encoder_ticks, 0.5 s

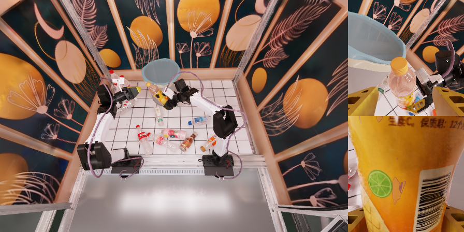R joints 37 103 86 -31 -28 -27, 350 35 201, 22 72 -66, 95 -30 -1, 58. L joints 6 67 52 9 57 -31, 345 194 348, 62 -78 -7, -62 -53 58, 58. Camera -211 -42 954, 51 3 -86, 0 -100 -3
2465,3222,3026,1698,1732,1746,58,2113,2808,2642,2155,2696,1694,58

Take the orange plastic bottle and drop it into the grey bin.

2465,3206,3028,1695,1726,1743,53,2111,2799,2642,2155,2702,1686,58
